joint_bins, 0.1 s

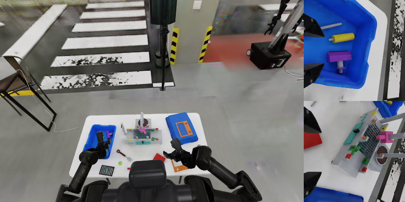R joints 10 -62 -6 -151 -93 59 -36, 336 -154 229, 58 37 -73, 55 -83 2, 71. L joints -1 46 -4 -112 77 46 49, 492 374 102, 67 20 -72, 23 -97 -6, 49. Camera -77 -35 1304, 64 -1 -77, -5 -100 -2

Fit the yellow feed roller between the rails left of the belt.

128 128 128 128 128 128 128 172 123 125 125 136 124 126 128 117
